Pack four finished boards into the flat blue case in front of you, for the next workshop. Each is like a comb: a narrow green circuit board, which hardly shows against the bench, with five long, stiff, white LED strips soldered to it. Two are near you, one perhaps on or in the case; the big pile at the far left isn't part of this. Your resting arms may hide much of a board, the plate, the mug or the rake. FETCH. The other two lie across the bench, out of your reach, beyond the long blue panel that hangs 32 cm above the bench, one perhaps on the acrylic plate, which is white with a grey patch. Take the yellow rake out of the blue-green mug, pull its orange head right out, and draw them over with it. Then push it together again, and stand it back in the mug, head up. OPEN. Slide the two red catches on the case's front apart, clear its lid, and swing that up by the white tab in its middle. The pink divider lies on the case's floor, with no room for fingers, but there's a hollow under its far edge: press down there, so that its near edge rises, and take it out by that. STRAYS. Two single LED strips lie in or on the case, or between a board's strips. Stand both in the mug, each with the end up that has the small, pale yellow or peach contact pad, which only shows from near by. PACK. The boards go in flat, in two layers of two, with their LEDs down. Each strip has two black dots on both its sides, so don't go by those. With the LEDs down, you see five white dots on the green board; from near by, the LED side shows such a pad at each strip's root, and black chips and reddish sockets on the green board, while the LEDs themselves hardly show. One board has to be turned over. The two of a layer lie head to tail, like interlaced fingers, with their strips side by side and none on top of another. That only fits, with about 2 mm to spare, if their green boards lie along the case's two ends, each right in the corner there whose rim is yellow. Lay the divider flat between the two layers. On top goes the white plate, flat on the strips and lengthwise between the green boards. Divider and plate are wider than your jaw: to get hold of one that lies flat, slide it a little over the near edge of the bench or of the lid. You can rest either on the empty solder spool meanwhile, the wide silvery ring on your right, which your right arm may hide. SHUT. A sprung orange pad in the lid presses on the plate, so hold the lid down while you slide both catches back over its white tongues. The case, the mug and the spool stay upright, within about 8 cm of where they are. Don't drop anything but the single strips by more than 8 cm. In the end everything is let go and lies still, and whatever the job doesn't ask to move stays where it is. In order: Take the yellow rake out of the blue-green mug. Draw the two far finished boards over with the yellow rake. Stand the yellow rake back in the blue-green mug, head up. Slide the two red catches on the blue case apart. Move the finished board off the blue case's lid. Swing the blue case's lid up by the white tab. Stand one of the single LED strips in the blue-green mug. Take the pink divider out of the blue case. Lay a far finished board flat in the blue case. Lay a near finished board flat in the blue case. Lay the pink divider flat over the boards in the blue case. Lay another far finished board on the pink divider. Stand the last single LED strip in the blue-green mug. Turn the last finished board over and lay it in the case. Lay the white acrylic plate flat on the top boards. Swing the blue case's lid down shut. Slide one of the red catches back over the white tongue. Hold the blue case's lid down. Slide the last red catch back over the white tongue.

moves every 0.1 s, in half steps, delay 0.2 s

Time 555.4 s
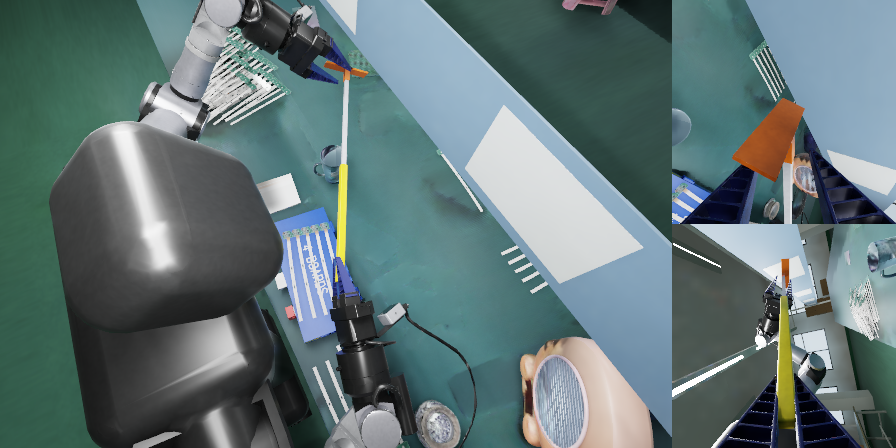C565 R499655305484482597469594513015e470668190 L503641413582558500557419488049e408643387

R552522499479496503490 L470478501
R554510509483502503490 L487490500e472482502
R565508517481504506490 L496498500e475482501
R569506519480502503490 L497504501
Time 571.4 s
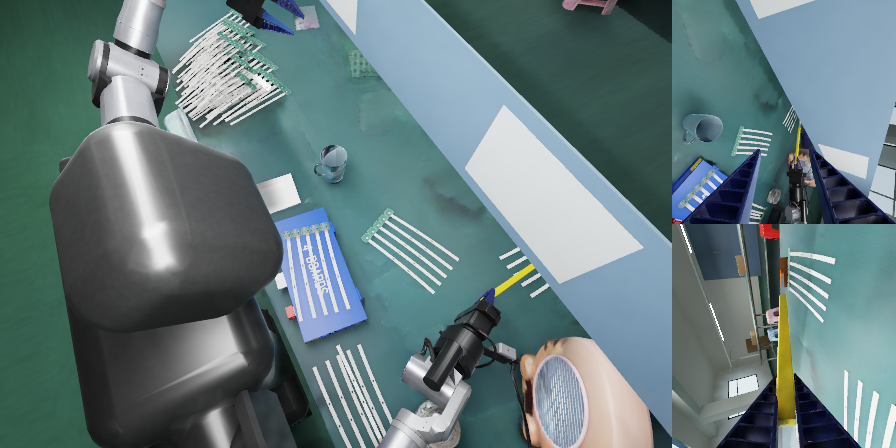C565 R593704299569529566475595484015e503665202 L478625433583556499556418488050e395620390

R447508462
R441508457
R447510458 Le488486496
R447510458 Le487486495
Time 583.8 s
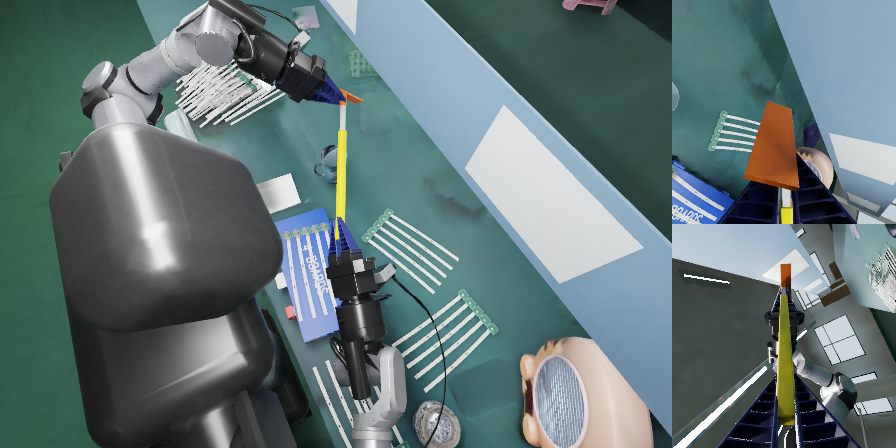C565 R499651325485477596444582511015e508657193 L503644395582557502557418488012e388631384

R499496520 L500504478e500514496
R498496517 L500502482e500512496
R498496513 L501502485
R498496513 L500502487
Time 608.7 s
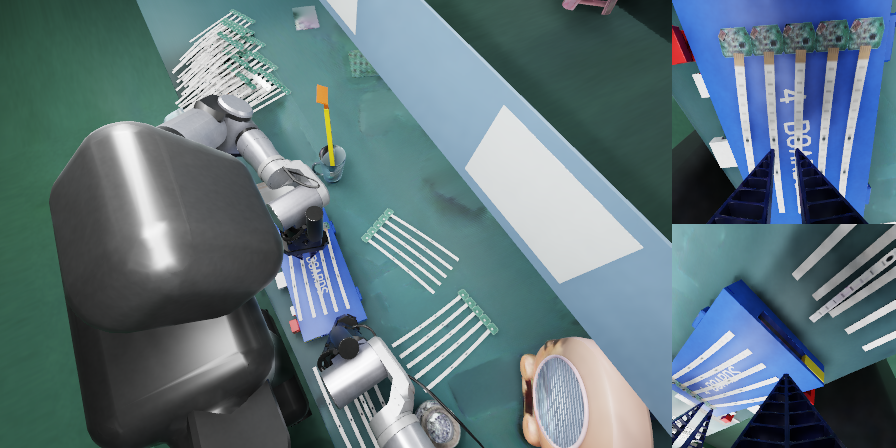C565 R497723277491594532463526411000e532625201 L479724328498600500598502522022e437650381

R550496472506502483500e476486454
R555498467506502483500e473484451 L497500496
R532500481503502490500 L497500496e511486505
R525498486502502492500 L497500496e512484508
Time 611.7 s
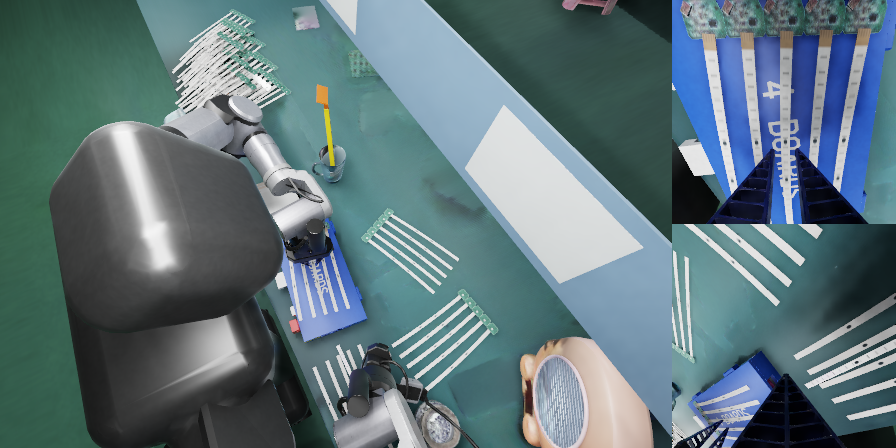C565 R519722264515591540469542415000e523616184 L482730326500600500597500523022e442649380

L500512500
L499514502
L499508502
L499504502
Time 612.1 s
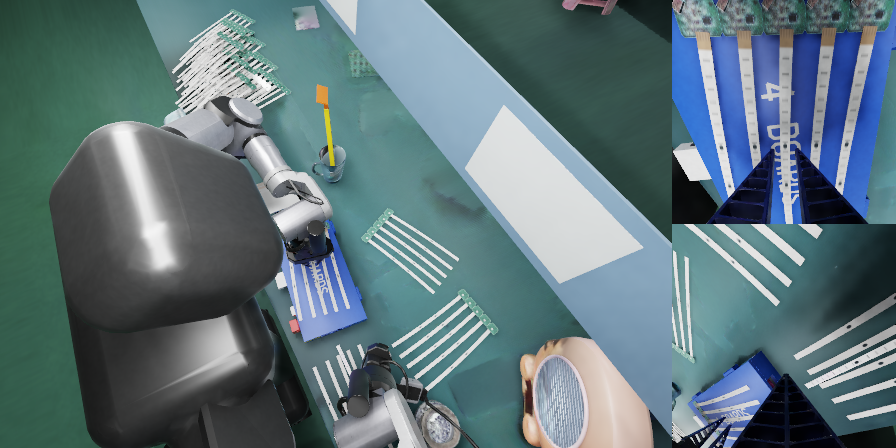C565 R519722264515591540469542415000e523616184 L482732326500600500597500523022e442650379

hold
hold
L502502501500500500478
L502502501500500500478
L501502503500500500490
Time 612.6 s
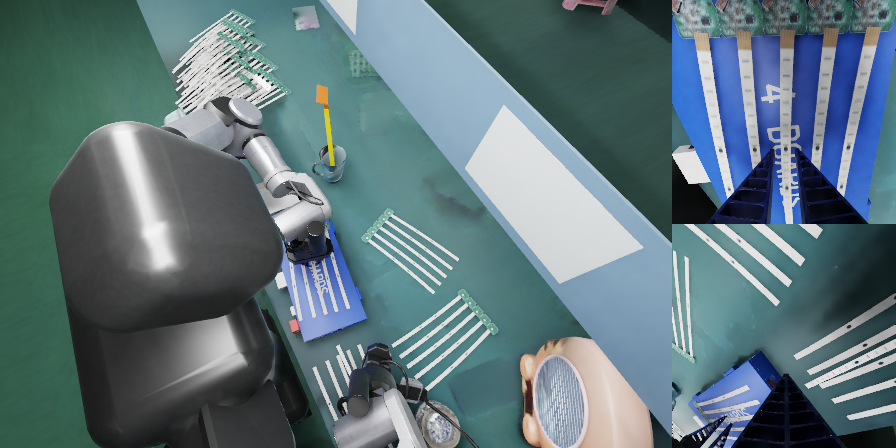C565 R519722264514591540469542415000e523616184 L481732326500600500597500523016e441650379

L501502503500500500492
L501502503500500500492
L502502501500498500492
hold
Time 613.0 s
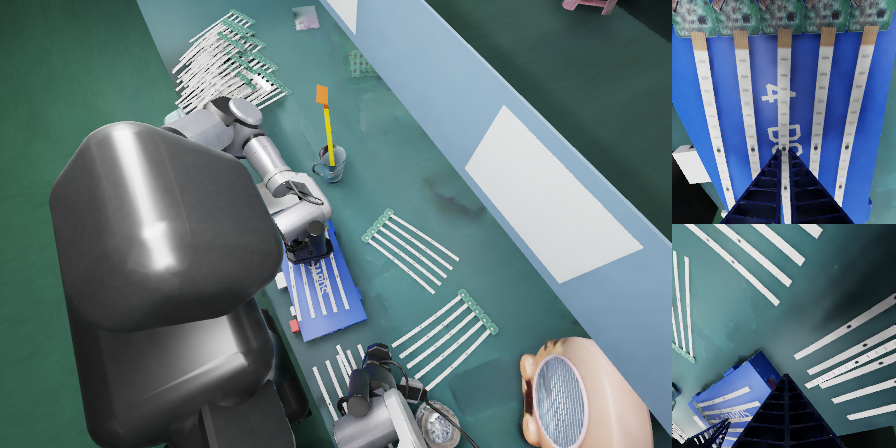C565 R519722264514591540469542415000e523616184 L481733326500600500597500522009e441650379

hold
L501480503
L501460503
L492446521501510498492
L477444540499518497492
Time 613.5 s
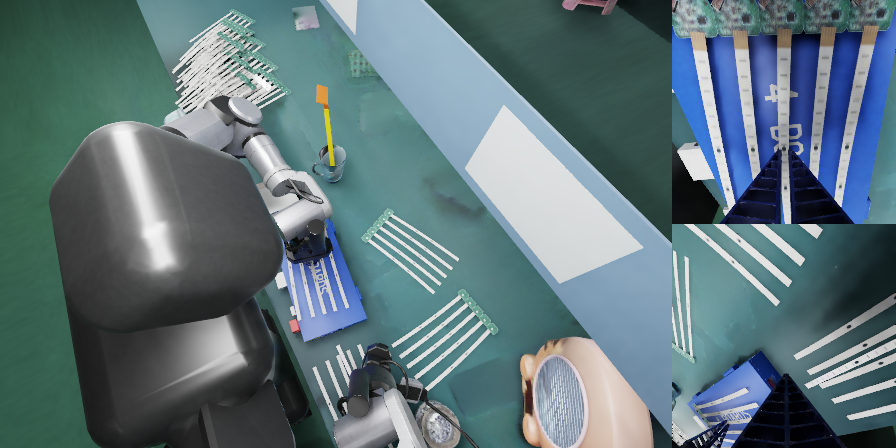C565 R519722264514591540469542415000e523616184 L481730327499600500597501523009e441649380

L468466553498520499492
L467490555498520499492
L462502557498520499492e433468526
L476500535498512499492e455484513
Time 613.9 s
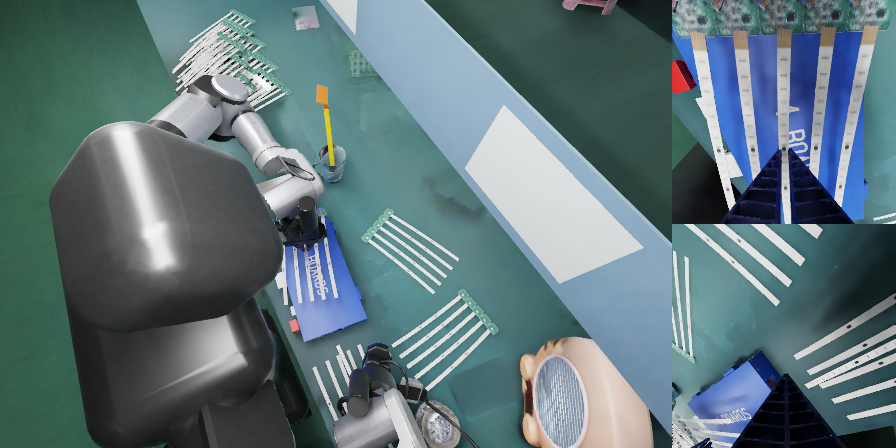C565 R519722264514591540469542415000e523616184 L476722335500600500599500511009e435640387

L476500535500512500492
L469500547498520499492
L460502561498520499492
L477500536500512500492
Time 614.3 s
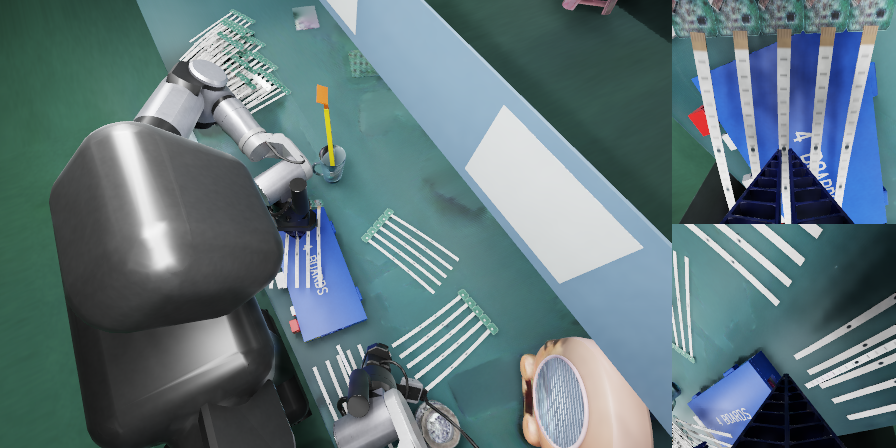C565 R519722264514591540469542415000e523616184 L470722345500600499600499498009e424634391

L476500535500512500492
L468500549498520499492
L459502562500520500492
L475502537500510500492
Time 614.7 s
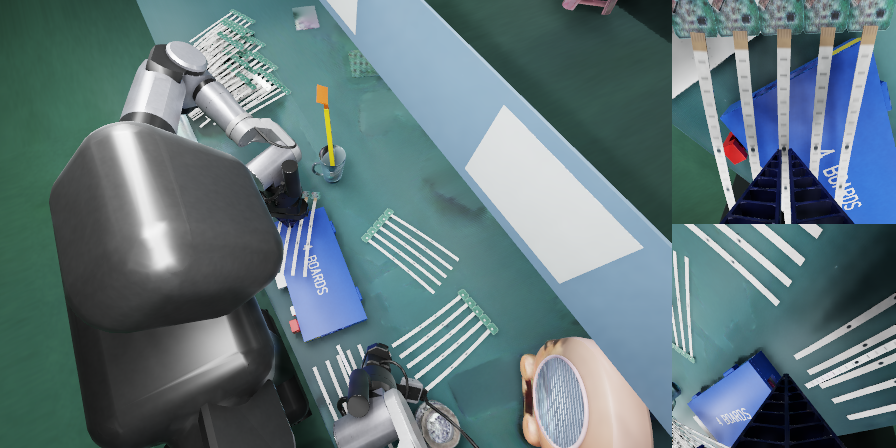C565 R519722264514591540469542415000e523616184 L464723354501600498599499485009e416626393

L472504537499510502492
L466504550498520499492
L459504567500520500492
L474502538499510502492
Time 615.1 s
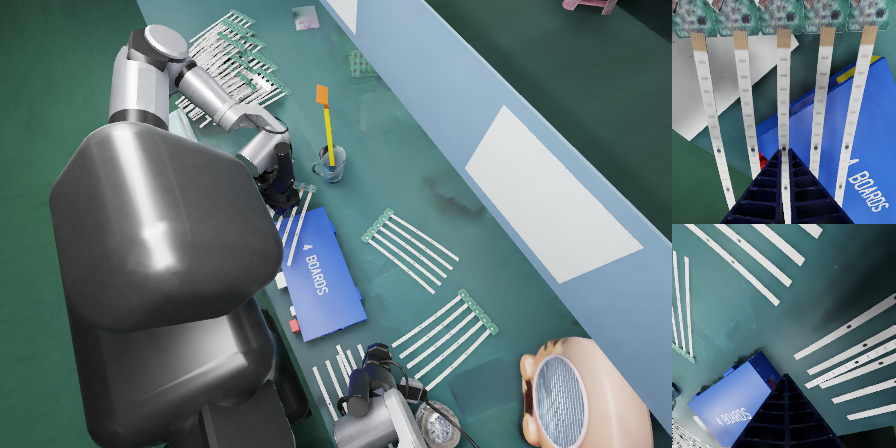C565 R519722264514591540469542415000e523616184 L458723364501600497596498472009e409617394

L476504542502510501492
L469504552500520500492
L461506568502520501492
L478504543500510500492
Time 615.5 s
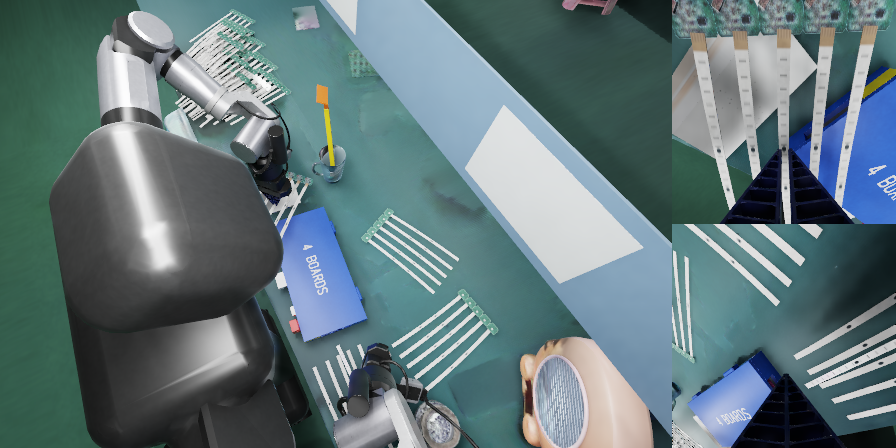C565 R519722264514591540469542415000e523616184 L452723373501600496591497460009e405611393

L480506544502510501492
L476508555500520500492
L469510570502520501492
L482506545502510501492
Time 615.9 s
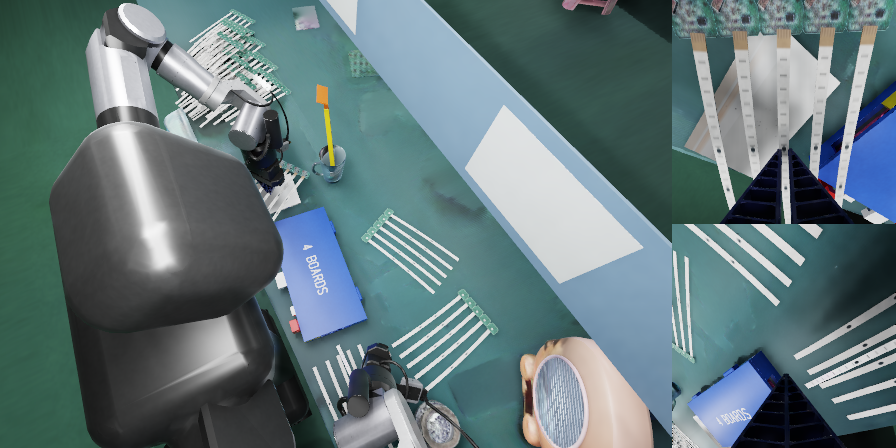C565 R519722264514591540469542415000e523616184 L447724383501600496585497448009e402607393

L482508545502510501492
L480510557503518499492
L473512571503518499492
L483508543502510501492e492512498
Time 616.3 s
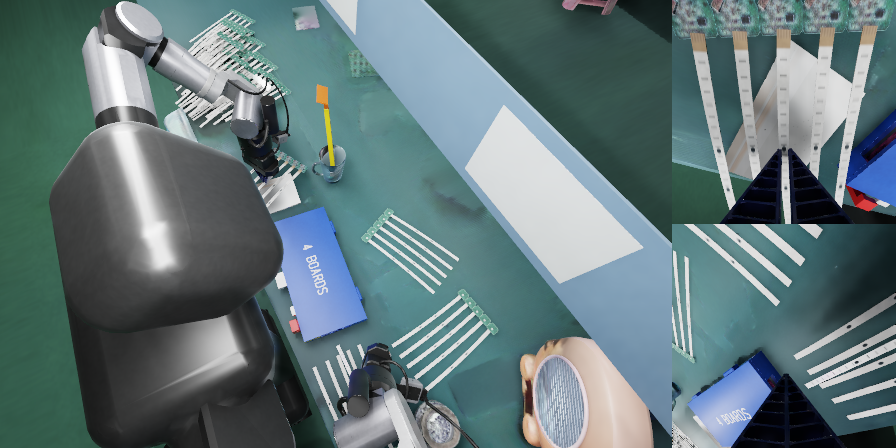C565 R519722264514591540469542415000e523616184 L443726394501600496578497438009e401606392

L485510546502510501492e494518499
L486512558501520498492
L477512576504520500492
L489508544502510501492
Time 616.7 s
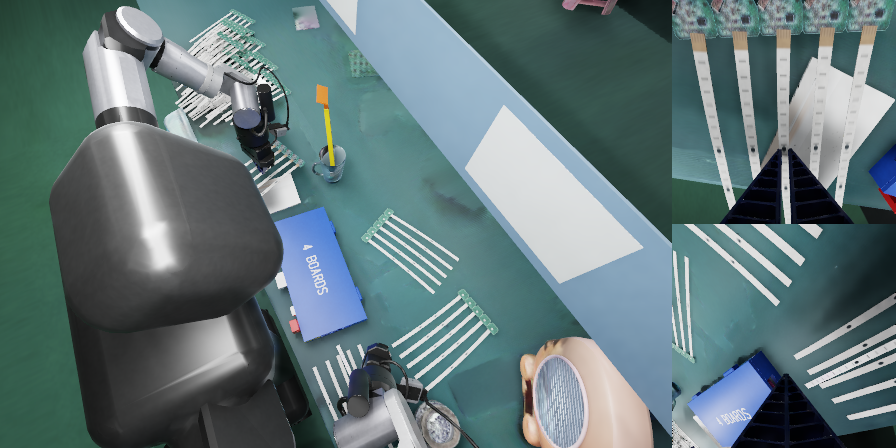C565 R519722264514591540469542415000e523616184 L439728405500600497569497428009e400609392

L489508544502510501492
L486510558503518499492
L481510573504518500492
L489508544502510501492
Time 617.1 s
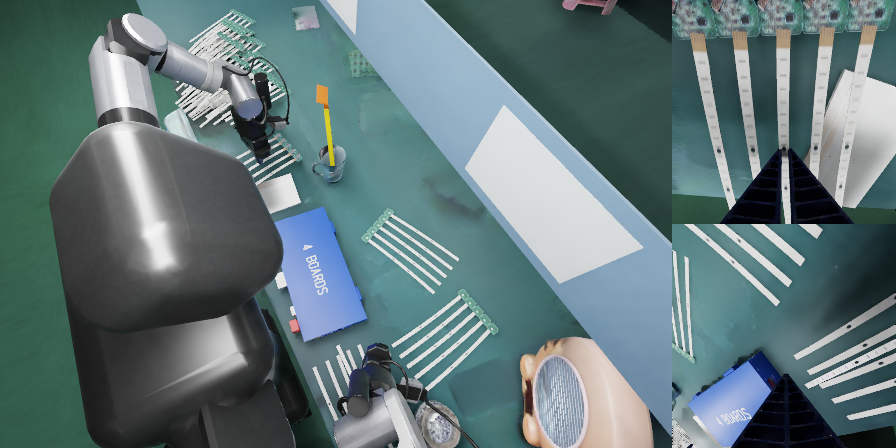C565 R519722264514591540469542415000e523616184 L436731416500600498560499420009e401612393

L491512540501510498492
L493516546501514498492
L484514548502510501492
L493510537503508499492
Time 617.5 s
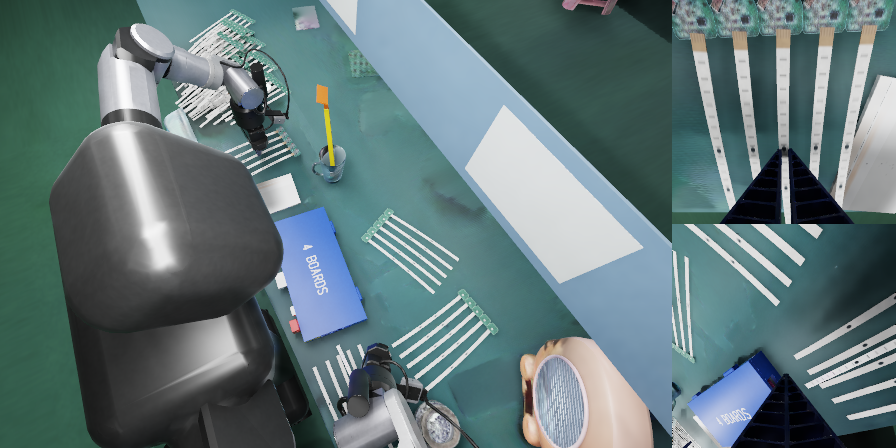C565 R519722264514591540469542415000e523616184 L433733426500600499550499413009e403617393

L498516521
L503520508
L503520504
L500514504
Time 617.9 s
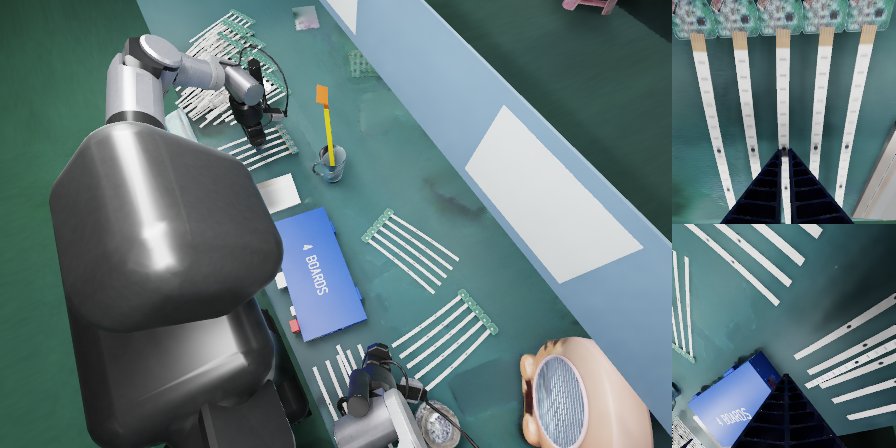C565 R519722264514591540469542415000e523616184 L431737431500600500546500411009e404623393

L501512503
L501510503
L499510502
L499510502
